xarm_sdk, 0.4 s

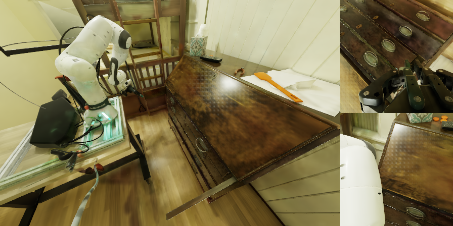R 289 286 -73, 62 -56 -55, 3 72 -70, 15. Camera 231 -669 517, 25 67 -70, 90 -42 -8
arm.set_servo_cartesian([289.2, 286.0, -72.8, -128.2, 27.3, -152.4])
arm.set_gripper_position(141)

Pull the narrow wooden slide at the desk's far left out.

arm.set_servo_cartesian([276.6, 287.1, -71.8, -127.7, 27.0, -153.2])
arm.set_gripper_position(5)
